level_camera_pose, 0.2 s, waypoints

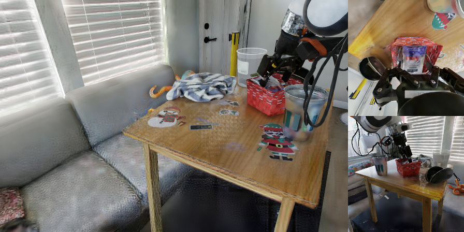R 300 251 653, -10 95 30, -94 1 -35, 82. Camera 334, -3 47 88, 100 6 0
R575563413490595530406501465082

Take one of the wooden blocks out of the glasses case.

R576551414489595530407501463082
